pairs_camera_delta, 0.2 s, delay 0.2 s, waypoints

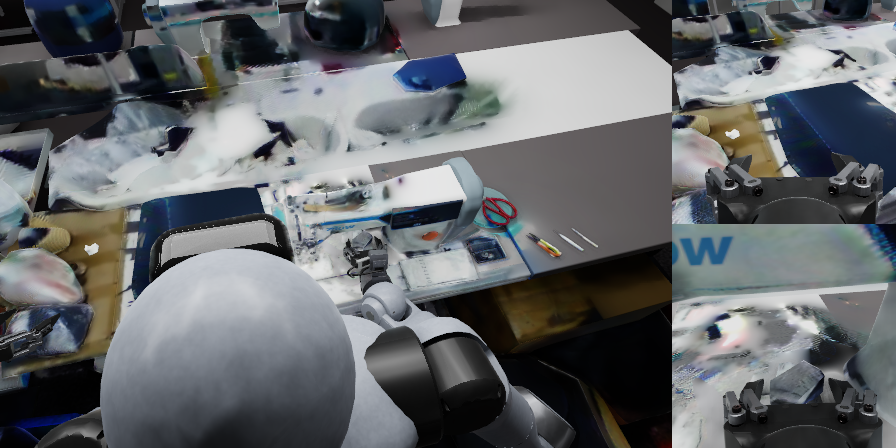R 75 44 1096, -9 -46 88, 99 -9 6, 75. L -572 170 726, 10 -35 93, 99 8 -8, 90. Camera 951, 0 -56 -83

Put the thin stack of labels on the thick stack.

R: position x=+7 y=+34 z=-46 rotation rx=+0.2 ry=+0.1 rz=+0.0 grip=-1 | L: position x=-11 y=-30 z=+77 rotation rx=+0.2 ry=-12.5 rz=-18.0
